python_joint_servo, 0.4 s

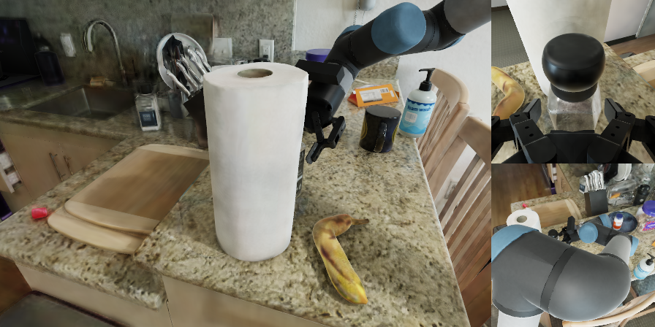R joints -182 -56 93 -97 -42 233, 567 299 100, -31 76 -58, 93 37 -1, 77. Camera 156 602 384, 76 -38 -52, -46 -89 -2
arm.servo_j([-3.175, -0.972, 1.616, -1.689, -0.729, 4.064])
arm.gripper.move(0.077)

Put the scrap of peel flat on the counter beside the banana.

arm.servo_j([-3.158, -0.970, 1.418, -1.690, -0.999, 4.051])
arm.gripper.move(0.037)
